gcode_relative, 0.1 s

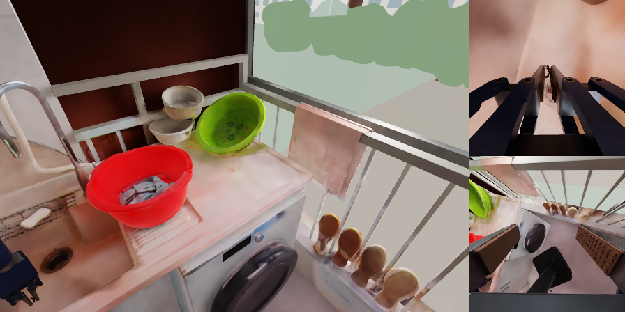R 246 -505 617, 55 1 -84, -51 -79 -35, 75. L 308 609 138, -2 13 -99, 86 -51 -8, 8. Base. Camera 15 -1 868, 81 1 -58, 0 -100 -1

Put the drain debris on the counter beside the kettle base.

T2 G91 G1 X-1.1 Y25.8 Z35.8 A1.4 B0.2 C3.7 S3.5
